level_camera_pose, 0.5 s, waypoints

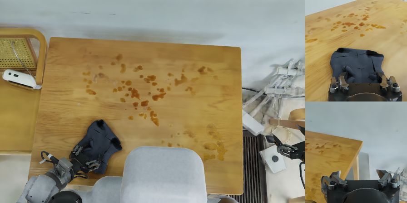R 441 1232 295, -28 58 77, 94 1 33, 88. L -204 1396 262, 48 67 57, 76 1 -65, 64. Camera 1414, 0 95 31, 100 0 0
R610808324472558577594501533088 L449849315548567557576501435064

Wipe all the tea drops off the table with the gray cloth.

L447850328560568542557500418057
